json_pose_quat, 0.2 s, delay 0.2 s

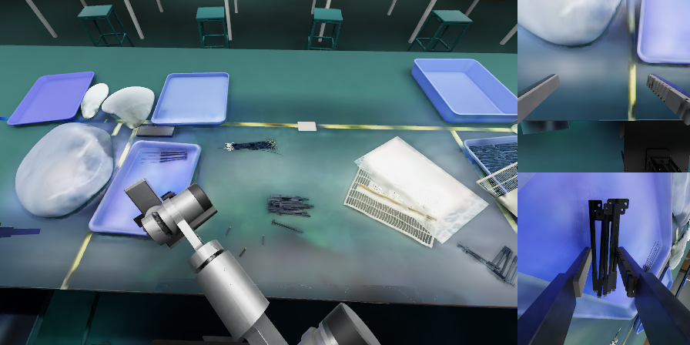R 518 145 35, 47 45 -76, 55 52 65, 25. L 404 399 133, 33 0 -95, -1 -100 0, 92. Camera 274 -154 584, 55 1 -83, 3 -100 0
{"right": {"position": [0.518, 0.145, 0.035], "rotation": [0.136, 0.373, 0.861, 0.318], "gripper": 0.025}, "left": {"position": [0.404, 0.399, 0.133], "rotation": [0.001, 0.986, -0.004, 0.165], "gripper": 0.092}}

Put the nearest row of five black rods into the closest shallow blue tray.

{"right": {"position": [0.522, 0.151, 0.034], "rotation": [0.140, 0.371, 0.861, 0.319], "gripper": 0.041}}
